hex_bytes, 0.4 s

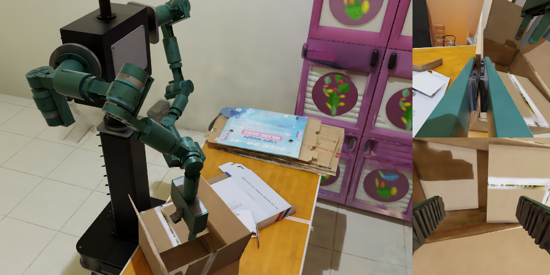R -65 970 917, -10 98 19, -48 -21 85, 80. L -38 983 1170, 41 28 -87, -82 -30 -48, 4. Camera 1211, 0 56 83, 100 0 0

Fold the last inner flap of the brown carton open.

7FF940C2E3AF7FE80A000800800800800800800FFF
